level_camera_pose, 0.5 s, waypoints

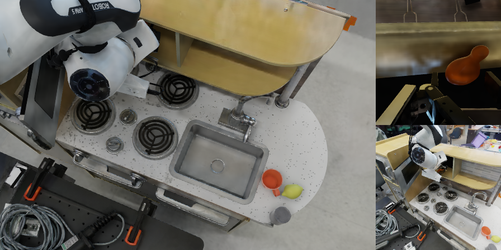R -122 806 549, 12 63 76, -96 -11 24, 63. Camera 1081, 0 94 34, 100 0 0
R470701387512563576404489524063

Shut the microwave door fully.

R467696372512564576404488525062
